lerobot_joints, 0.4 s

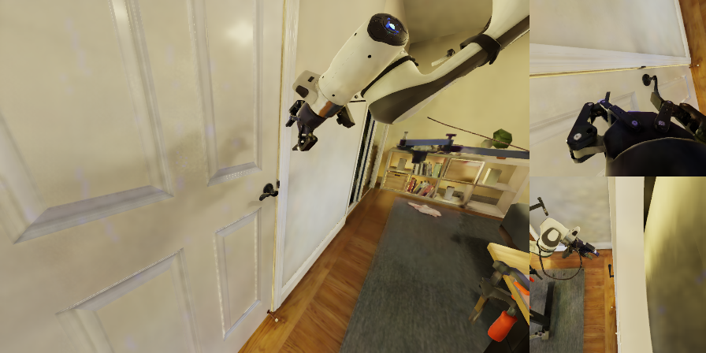R joints -7 12 13 -114 -84 153 11, 731 30 366, 74 -35 -57, -52 25 -82, 88. Camera 413 529 421, 62 -71 -32, -75 -66 1
{"j1.pos": -6.8, "j2.pos": 11.6, "j3.pos": 12.6, "j4.pos": -113.8, "j5.pos": -84.3, "j6.pos": 153.3, "j7.pos": 10.5, "grip.pos": 100}

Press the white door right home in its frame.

{"j1.pos": -6.7, "j2.pos": 12.1, "j3.pos": 12.6, "j4.pos": -113.2, "j5.pos": -84.2, "j6.pos": 153.3, "j7.pos": 10.3, "grip.pos": 100}
